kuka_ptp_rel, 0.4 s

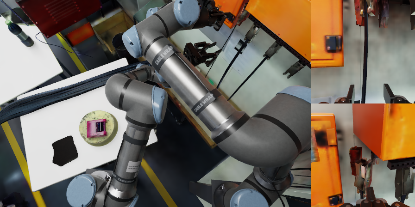R joints -47 -116 -61 -140 24 139, 672 -200 523, 41 -87 -28, -91 -42 0, 0. L joints -106 -149 -79 55 46 -5, 688 -219 311, 50 -86 8, -87 -50 0, 46. Camera 78 6 1071, 36 6 -93, 8 -100 -4

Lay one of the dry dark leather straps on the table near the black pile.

L: PTP_REL {A1 -2.98, A2 -4.84, A3 12.24, A4 -7.75, A5 2.97, A6 0.45}
L: GRIP(45.2)
